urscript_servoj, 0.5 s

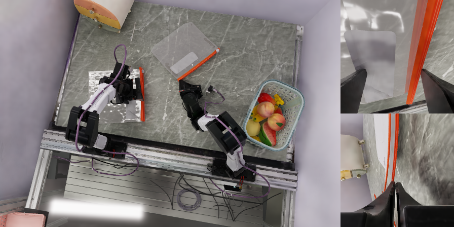R joints 46 115 41 50 30 89, 373 -4 38, 91 21 -35, -28 -31 -91, 4. L joints -8 89 49 -37 15 -25, 251 208 31, 17 -29 -94, 24 -91 33, 77. Camera -52 -11 1371, 19 3 -98, 17 -99 0
servoj([0.7955, 2.0144, 0.7181, 0.8795, 0.5265, 1.5572]) # right
rq_move(243) # right
servoj([-0.1411, 1.5600, 0.8507, -0.6444, 0.2593, -0.4427]) # left
rq_move(40) # left

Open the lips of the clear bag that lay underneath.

servoj([0.7797, 2.0384, 0.7238, 0.8480, 0.5032, 1.5397]) # right
rq_move(167) # right
servoj([0.0087, 1.5666, 0.7617, -0.5648, 0.5365, -0.2830]) # left
rq_move(37) # left
